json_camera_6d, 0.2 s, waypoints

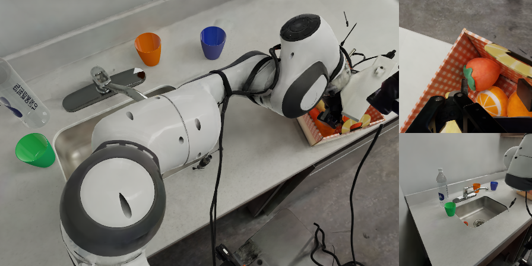R 374 -50 775, 59 39 70, -56 83 1, 64. Camera 769, 0 -44 -90
{"arm": {"position": [0.374, -0.050, 0.775], "rotation": [0.580, 0.400, -0.710, -0.559, 0.829, 0.010], "gripper": 0.064}}

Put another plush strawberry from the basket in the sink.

{"arm": {"position": [0.388, -0.049, 0.799], "rotation": [0.603, 0.398, -0.691, -0.554, 0.833, -0.003], "gripper": 0.064}}
